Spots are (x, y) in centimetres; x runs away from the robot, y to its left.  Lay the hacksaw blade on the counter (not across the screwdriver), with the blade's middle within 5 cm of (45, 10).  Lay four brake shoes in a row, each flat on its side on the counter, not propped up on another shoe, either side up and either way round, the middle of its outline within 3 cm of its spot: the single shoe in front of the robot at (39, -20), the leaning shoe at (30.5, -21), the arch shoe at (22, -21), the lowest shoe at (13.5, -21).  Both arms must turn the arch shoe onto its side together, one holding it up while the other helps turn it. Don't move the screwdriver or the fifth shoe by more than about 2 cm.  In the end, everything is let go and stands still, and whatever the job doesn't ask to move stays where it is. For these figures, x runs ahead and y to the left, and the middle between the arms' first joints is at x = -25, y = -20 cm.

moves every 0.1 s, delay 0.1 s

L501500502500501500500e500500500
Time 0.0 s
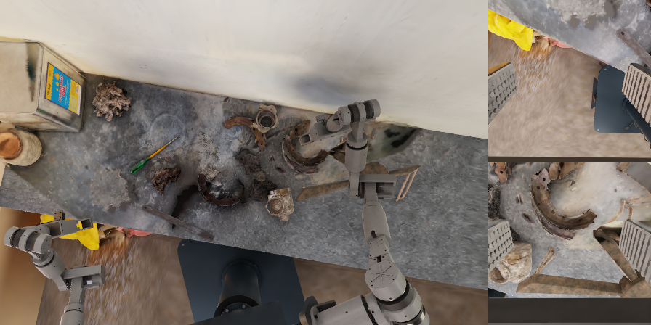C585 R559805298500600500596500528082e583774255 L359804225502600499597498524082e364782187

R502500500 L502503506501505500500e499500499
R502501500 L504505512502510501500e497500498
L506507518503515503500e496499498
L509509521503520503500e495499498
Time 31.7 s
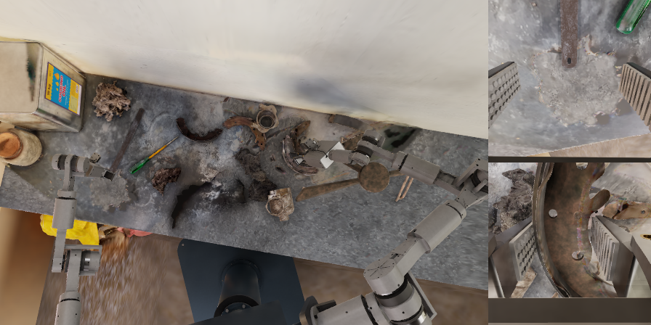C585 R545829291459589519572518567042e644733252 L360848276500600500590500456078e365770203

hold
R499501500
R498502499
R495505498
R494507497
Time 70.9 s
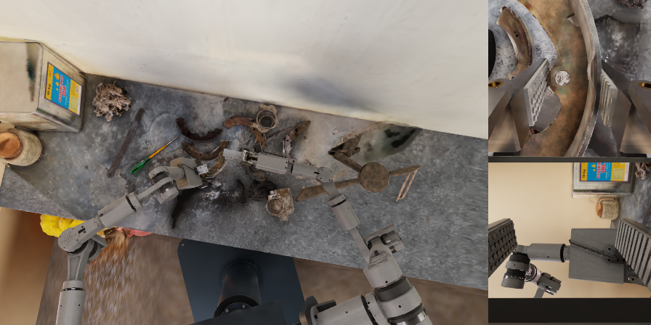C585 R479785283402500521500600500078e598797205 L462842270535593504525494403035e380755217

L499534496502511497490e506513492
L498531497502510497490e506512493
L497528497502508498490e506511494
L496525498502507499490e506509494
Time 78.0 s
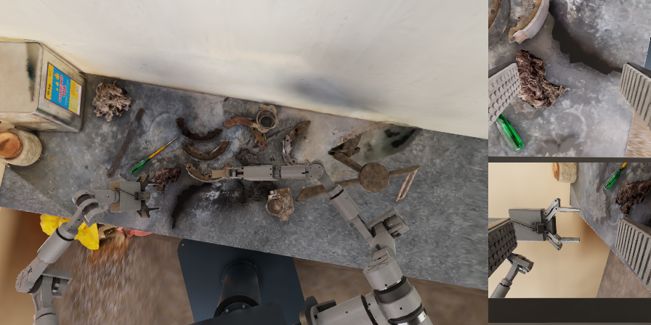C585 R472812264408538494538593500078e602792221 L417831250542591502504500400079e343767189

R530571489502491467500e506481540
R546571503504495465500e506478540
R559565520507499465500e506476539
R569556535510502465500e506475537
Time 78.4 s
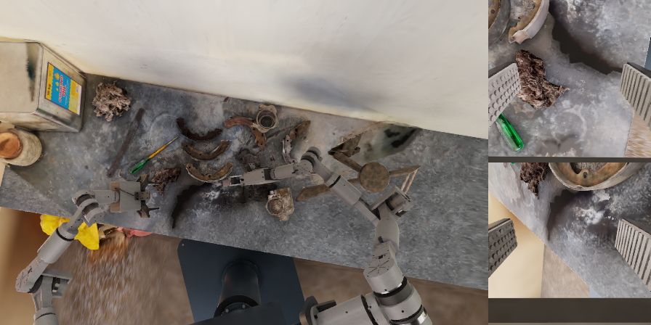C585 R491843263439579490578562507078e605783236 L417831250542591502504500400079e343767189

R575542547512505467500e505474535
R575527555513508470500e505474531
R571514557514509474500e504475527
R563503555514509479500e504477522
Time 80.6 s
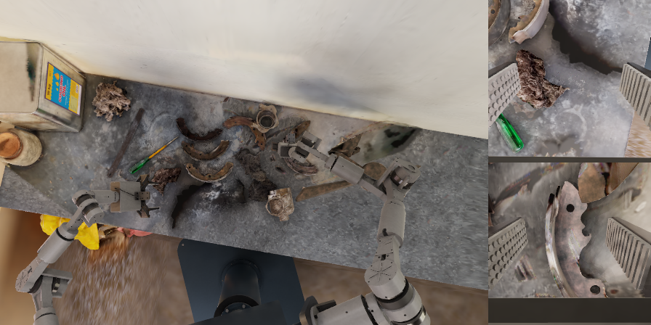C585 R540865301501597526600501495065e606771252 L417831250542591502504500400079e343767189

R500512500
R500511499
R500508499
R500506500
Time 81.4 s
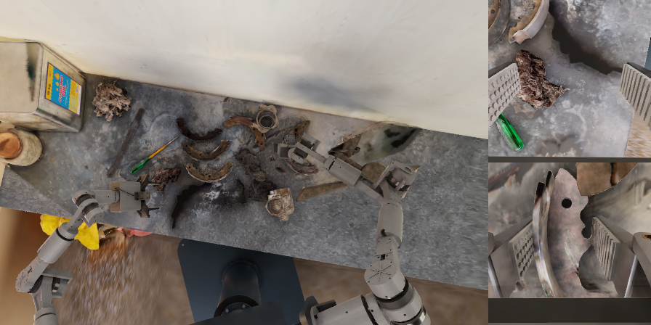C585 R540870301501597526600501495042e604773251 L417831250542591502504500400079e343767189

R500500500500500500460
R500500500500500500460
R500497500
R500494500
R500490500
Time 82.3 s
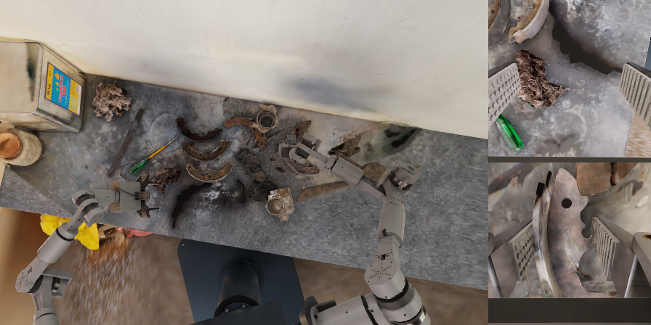C585 R541866300501597525600500495042e606771252 L417831250542591502504500400079e343767189

R499490501
R500490501
R500487500
R500489501
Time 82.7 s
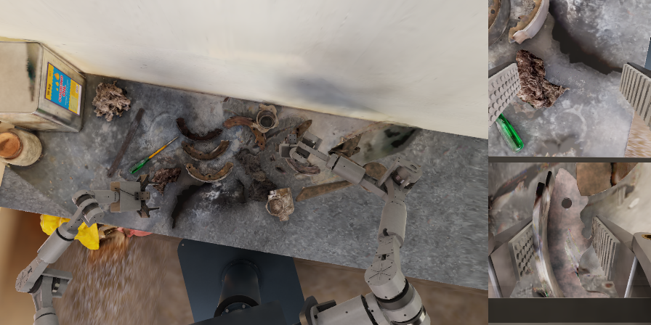C585 R541861300501597525600500495042e607769253 L417831250542591502504500400079e343767189

R499489501
R500487500
R500490501
R500490501
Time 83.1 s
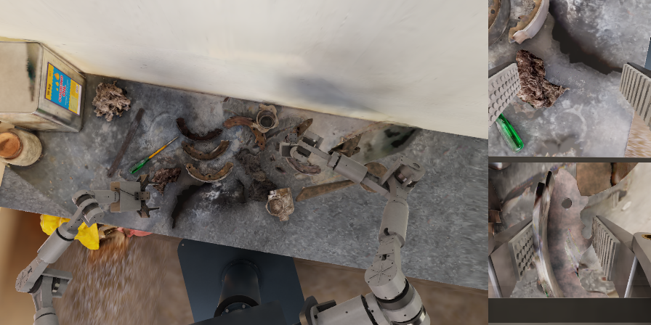C585 R541856300501597525600500495042e608767255 L417831250542591502504500400079e343767189

R500487500
R499489501
R500489501
R500487501
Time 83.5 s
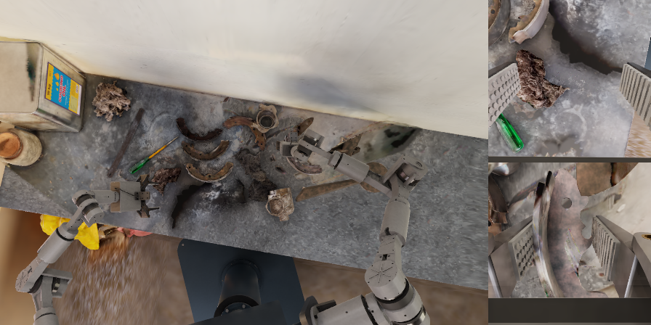C585 R541851300501597525600500495042e609765256 L417831250542591502504500400079e343767189

R500490501
R499492501
R500493500
R500495500
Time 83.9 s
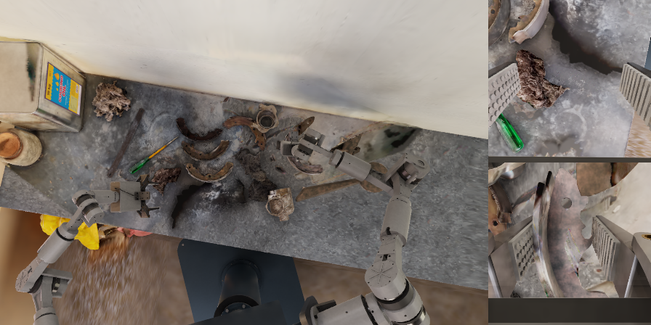C585 R541848300501597525600500495042e609764257 L417831250542591502504500400079e343767189

hold
hold
hold
R494501498499498500490e496500501
R478503491498492501490e488501504
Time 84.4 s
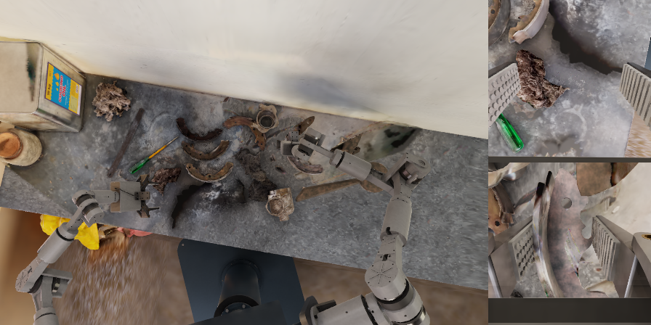C585 R540848300501597525600500496042e607764258 L417831250542591502504500400079e343767189

R457505481497483502490e478501506
R439505471496476502490e467501508
R426503462496470503490e458500510
R418501453497465504490e452497510
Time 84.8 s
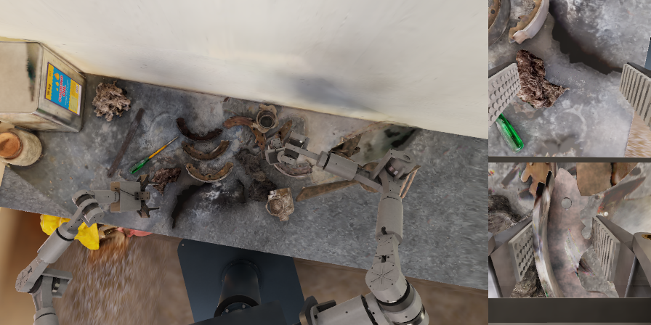C585 R512850286489598517593504536042e593763261 L417831250542591502504500400079e343767189

R417499447498462503490e447494509
R420496443499460503490e443490508
R426494441501459503490e443487506
R436494444504460502490e445484503
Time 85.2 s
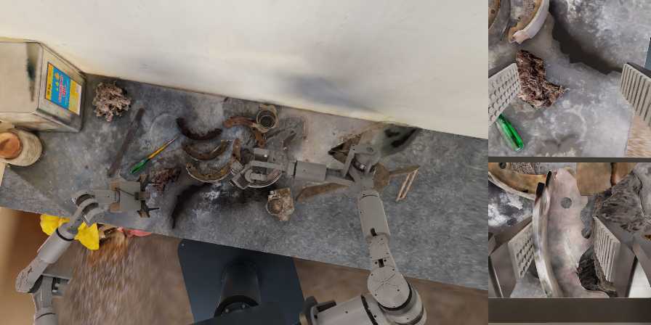C585 R484849266479597507562508578042e574760264 L417831250542591502504500400079e343767189

R447495448505463501490e448483500
R457494455505467501490e454483498
R467495464505473501490e462484497
R477497475504480500490e472487497
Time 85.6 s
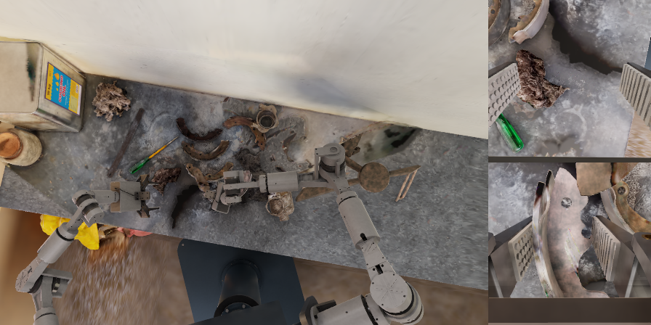C585 R465847246475597502517502598042e557754264 L417831250542591502504500400079e343767189

R487498486503489500490e483492498
R496499495501496500490e494497499
hold
hold
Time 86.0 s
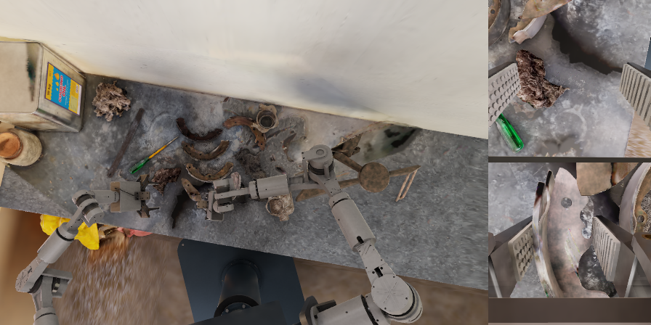C585 R462847243475597502508500600043e551752264 L417831250542591502504500400079e343767189

hold
hold
R500503500
R500506500
R500510500
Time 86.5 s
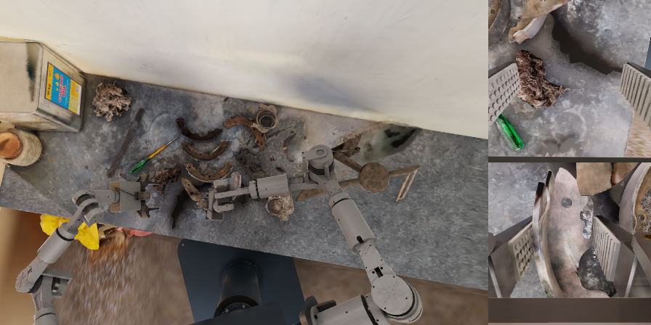C585 R462848243475597502508500600043e551753263 L417831250542591502504500400079e343767189

R500513500
R501515500
R501515499
R501514499
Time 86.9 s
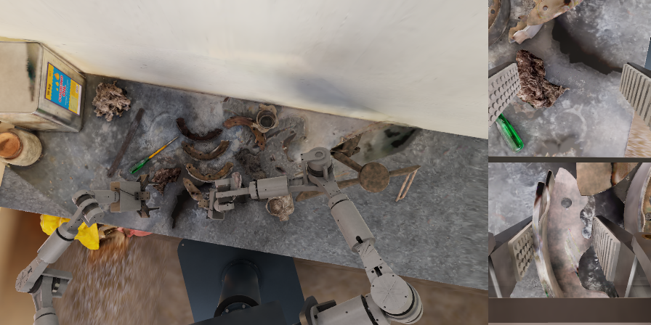C585 R462854243475597502508500600043e551755262 L417831250542591502504500400079e343767189

R501514500
R500514500
R500515499
R501515499
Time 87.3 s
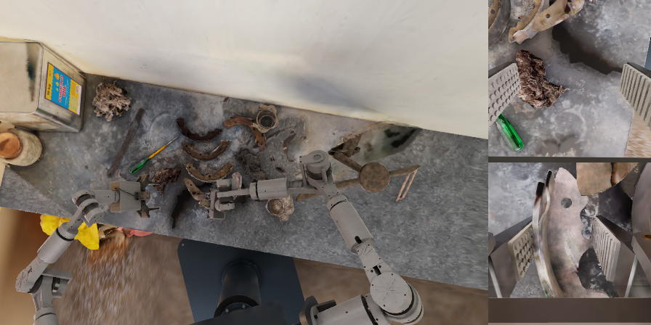C585 R462860243475597502508500600043e551758259 L417831250542591502504500400079e343767189

R501514499
R501513500
R500513500
R500511499
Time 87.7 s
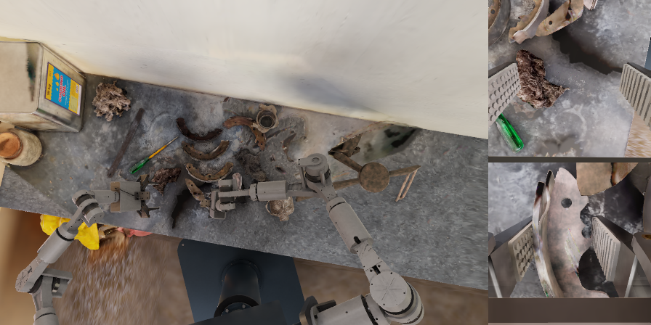C585 R463866243475597502508500600043e551761257 L417831250542591502504500400079e343767189

R500508499
R500506500
R501504500
R501502500500500500520
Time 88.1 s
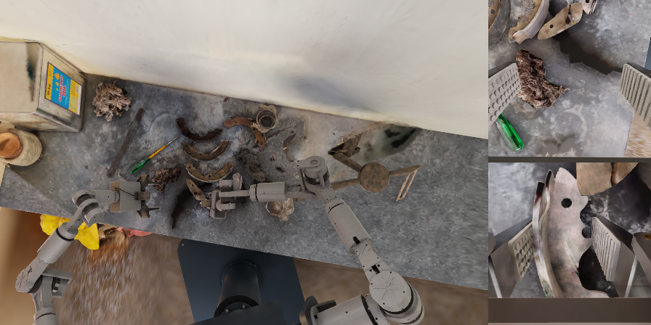C585 R463868243475597502508500600043e550762256 L417831250542591502504500400079e343767189

R500501499500500500520
R500500500500500500519
R500500500500500500509
hold
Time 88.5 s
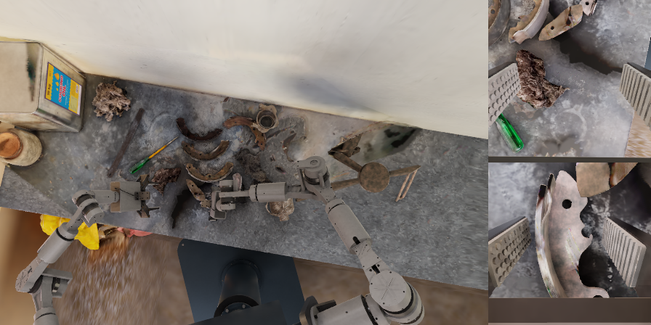C585 R462869243475597502508500600061e550762256 L417831250542591502504500400079e343767189

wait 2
R500497500
R500494500
R500489500
R500487500
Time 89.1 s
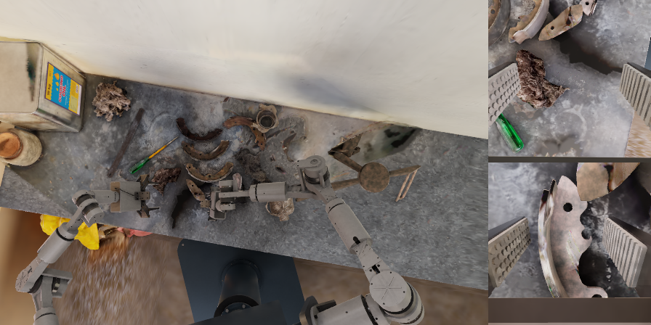C585 R462866243475597502507500600061e550761257 L417831250542591502504500400079e343767189

R499490501
R500490501500500500505
R500487500500500500505
R499490500
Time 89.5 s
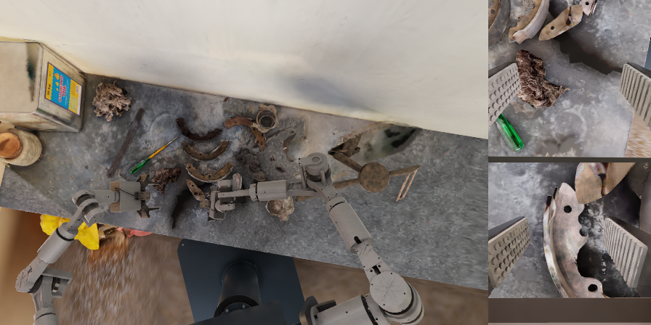C585 R462861243475597502507500600063e551759259 L417831250542591502504500400079e343767189

R499490501500500500507
R500488500500500500507
R500490501500500500506
R500490501500500500508
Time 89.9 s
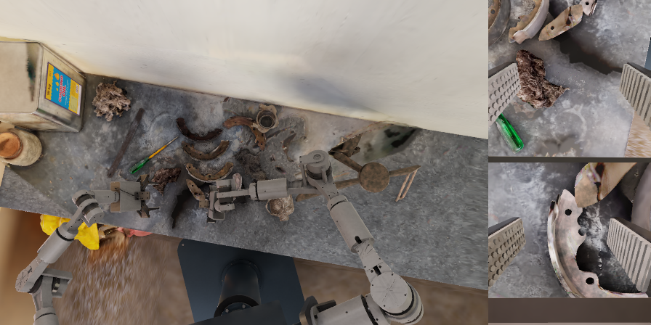C585 R462857243475597502507500600069e551757261 L417831250542591502504500400079e343767189

R500487500500500500506
R500490500500500500505
R500490501500500500507
R500488501500500500507
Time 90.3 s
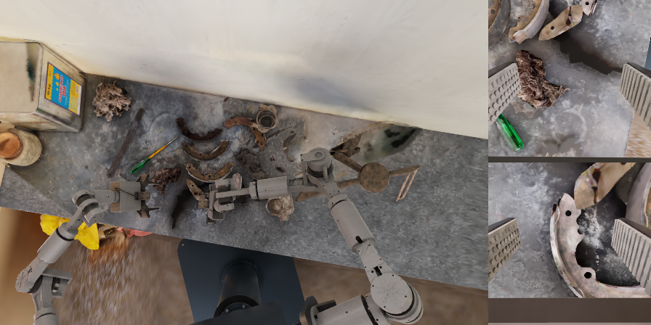C585 R462852243475597502507500600076e551754262 L417831250542591502504500400079e343767189

R499490500501500501506
R500493500
R500493500
R500496501
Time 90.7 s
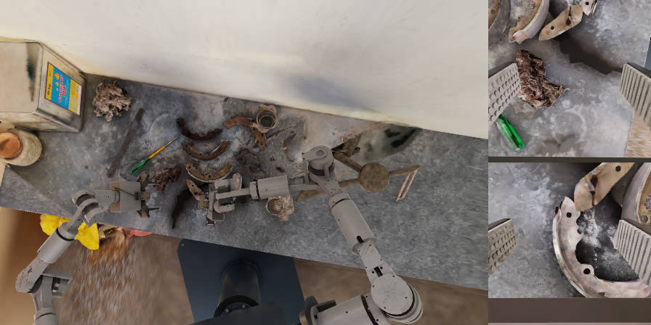C585 R462849243474597502507499600078e551753263 L417831250542591502504500400079e343767189

hold
hold
hold
hold
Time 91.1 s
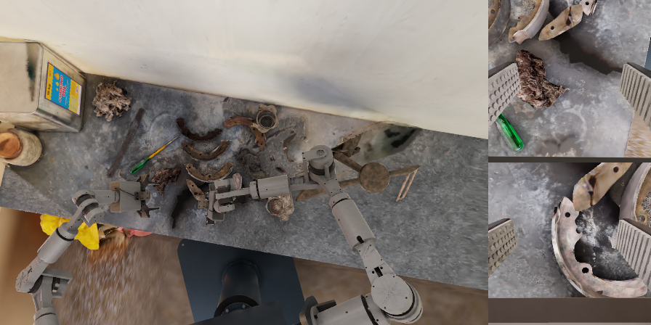C585 R462849243474597502507499600078e551753263 L417831250542591502504500400079e343767189

hold
hold
hold
hold
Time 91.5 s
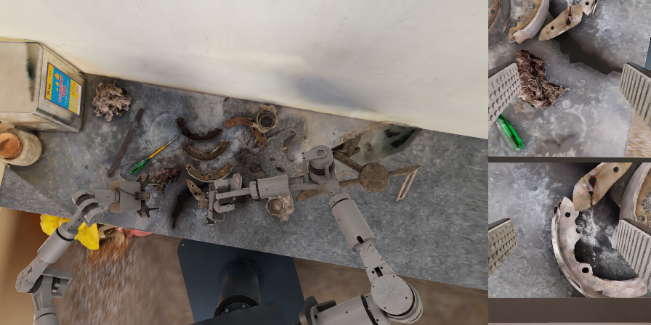C585 R462849243474597502507499600078e551753263 L417831250542591502504500400079e343767189

hold
hold
hold
hold
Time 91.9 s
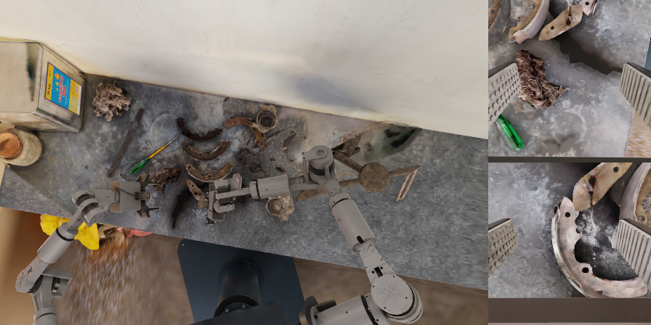C585 R462849243474597502507499600078e551753263 L417831250542591502504500400079e343767189

done
